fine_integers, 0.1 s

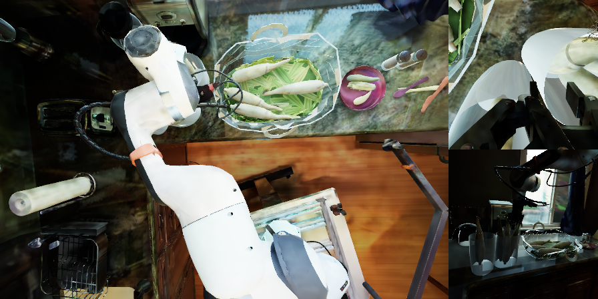R 689 189 400, -5 9 -99, -27 96 10, 35. Camera 490 51 1066, -4 9 -100, -31 -95 -7
68923,18920,39970,4342,-30747,-1496,3468

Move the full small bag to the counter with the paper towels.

69071,19168,38012,4287,-30933,-1403,3489
